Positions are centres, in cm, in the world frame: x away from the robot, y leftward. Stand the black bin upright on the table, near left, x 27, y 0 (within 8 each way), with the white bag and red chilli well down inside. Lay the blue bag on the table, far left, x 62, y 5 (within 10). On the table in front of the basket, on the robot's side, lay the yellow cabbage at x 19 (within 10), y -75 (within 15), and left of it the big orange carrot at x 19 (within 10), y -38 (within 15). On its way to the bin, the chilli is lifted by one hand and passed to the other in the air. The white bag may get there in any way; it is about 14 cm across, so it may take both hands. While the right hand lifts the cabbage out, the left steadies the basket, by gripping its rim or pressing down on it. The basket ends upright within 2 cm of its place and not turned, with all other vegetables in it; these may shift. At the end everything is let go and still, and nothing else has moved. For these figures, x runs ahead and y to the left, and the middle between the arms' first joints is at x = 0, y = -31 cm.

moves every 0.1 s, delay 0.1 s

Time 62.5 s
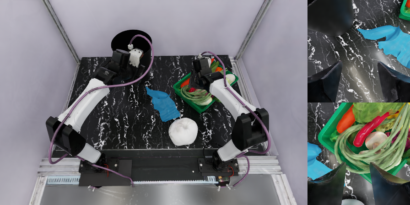C559 R555694395505574567599503489042 L473671392533564569587507451064

R529500450493465491500 L529534498493517505500
R522503449493463491500 L529534497493517505500
R517510446492463491500 L530533496494517504500
R514515443491462491500 L531532495494517504500
R510519439490462491500 L533533496495517504500
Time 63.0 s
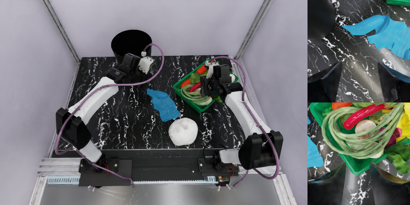C559 R565692382485573567597498524042 L484684389542573555575506434064

R506521437489462492500 L534534497495517503500
R500524434489462493500 L536534497496516503500
R497526432489463494500 L537531498496516502500
R492528430489463495500 L537529499497514501500
R490528429489463495500 L537526501498514500500
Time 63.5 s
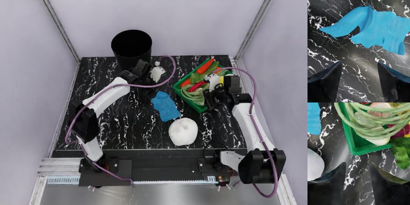C559 R566697367467576556582493557042 L495699385545581539562503421064

R491522443489471496500 L529514504501510498500
R491522442489472497500 L530511505501509497500
R490523440489472498500 L532512505501509497500
R492522445489476498500 L528510506501508497500
R491521443489476499500 L529515504501508498500
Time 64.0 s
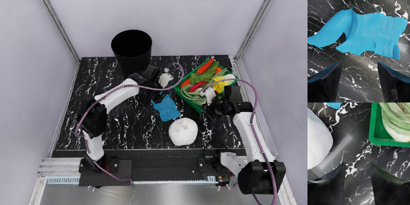C559 R564703355457578545564491576042 L503706384547582532554501416064

R491518446489476499500 L527514503501507498500
R490520444489476499500 L528512504501507498500
R492515451489481500500 L523508505501506498500
R493513454489483500500 L520506505501505497500
R492511457489484501500 L518504506501505497500
